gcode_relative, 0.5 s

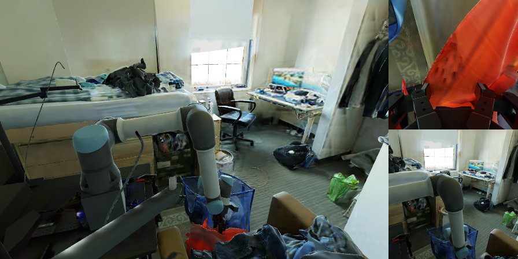R -117 -506 533, -35 36 -86, -91 9 41, 61. Camera -711 -129 1434, 85 -35 -39, -38 -93 0

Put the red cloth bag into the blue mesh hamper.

G91 G1 X3.8 Y-9.5 Z30.2 A-1.3 B-1.5 C-0.1 S21.4
